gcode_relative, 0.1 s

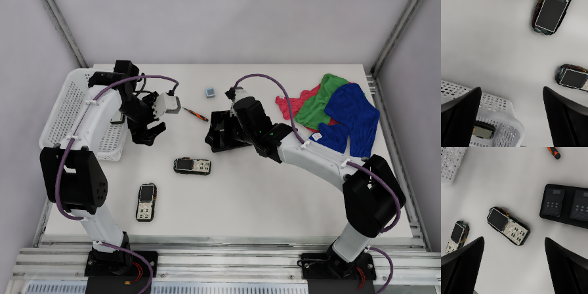R 338 33 157, 57 58 -58, 41 -81 -41, 73. L 356 244 157, 14 -38 -92, -96 -26 -4, 74. Camera -171 11 964, 50 2 -86, 1 -100 -1

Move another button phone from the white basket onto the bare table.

T1 G91 G1 X-0.9 Y9.1 Z-5.4 A-3.9 B-0.5 C5.9 S74.2
T2 G91 G1 X4.9 Y26.5 Z5.6 A0.2 B-0.1 C6.8 S74.3
